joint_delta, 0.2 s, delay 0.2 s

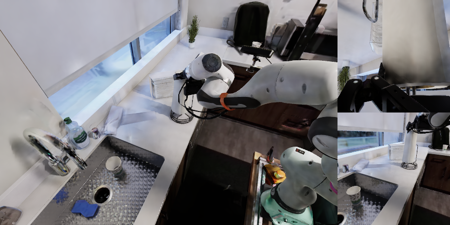R joints 67 17 -93 -121 -21 164 48, 646 -282 309, 51 -57 -64, 74 67 0, 79. Camera 375 446 805, 31 -63 -71, -89 -45 0

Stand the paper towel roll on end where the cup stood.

R649474354591542376422481
